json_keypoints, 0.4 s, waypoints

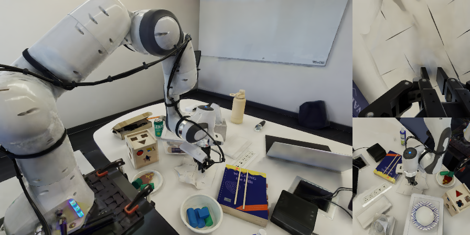R 544 -79 22, -1 1 -100, 5 100 1, 18. Camera -11 -472 650, 63 64 -44, 71 -71 -2
{"arm": {"points": [545.0, -80.4, 142.4, 543.0, -98.2, 22.2, 545.0, -60.1, 22.6]}}

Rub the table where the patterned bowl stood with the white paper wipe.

{"arm": {"points": [524.0, -76.8, 128.9, 522.6, -86.5, 8.9, 524.0, -66.5, 8.9]}}
